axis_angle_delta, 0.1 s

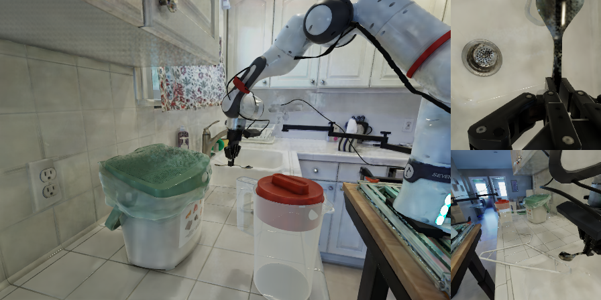R 592 -361 75, 9 5 -99, 27 96 7, 12. Camera 390 622 370, 22 -95 -22, -97 -23 1

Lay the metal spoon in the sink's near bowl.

position: -2.2 -2.8 -0.6; rotation: 0.00 0.00 1.00 10.5; gripper: 0.0
